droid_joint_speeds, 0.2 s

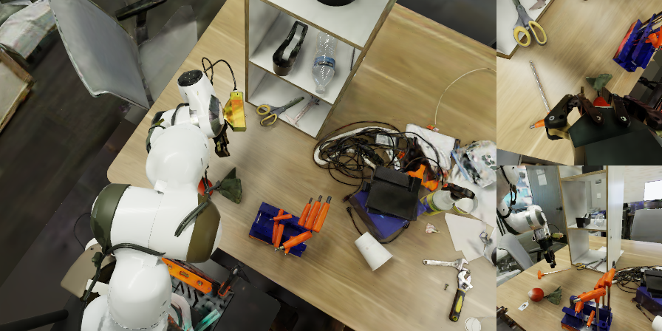R joints 8 31 13 -114 -29 129 -88, 530 145 148, -9 -33 -94, -76 -59 28, 42. Camera 251 -115 1345, 22 13 -97, 54 -84 1

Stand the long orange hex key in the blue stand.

[0.99, 0.08, -0.27, -0.02, -1.23, 0.01, 1.40, 0.49]
